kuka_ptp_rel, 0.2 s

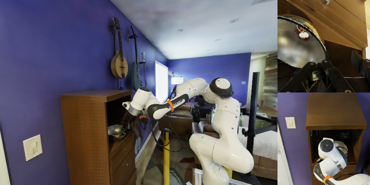R joints 65 -43 -59 -139 -56 137 2, 543 8 337, 51 5 -86, -53 80 -27, 42. Camera 113 620 695, 43 -89 -12, -90 -43 -4

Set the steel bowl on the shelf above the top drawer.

PTP_REL {A1 -1.13, A2 -1.28, A3 1.27, A4 -0.94, A5 -0.10, A6 -0.88, A7 0.12}
GRIP(42.1)
